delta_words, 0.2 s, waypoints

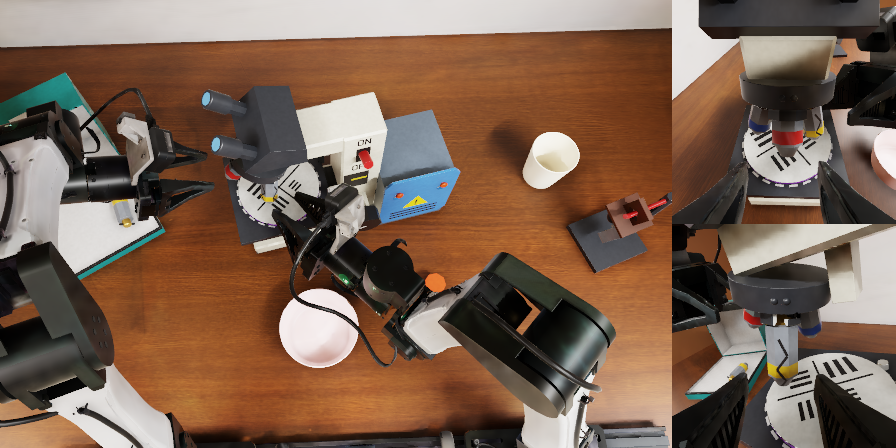R -56 724 310, -74 -3 68, 64 30 71, 44. L -177 682 346, 90 35 26, 28 0 -96, 45. Camera 888, 1 93 37, 100 -1 0

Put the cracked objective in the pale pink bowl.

R near 1 tipaway 0 open 1 L right 26 down 10 away 4 tipnear 1 close 3
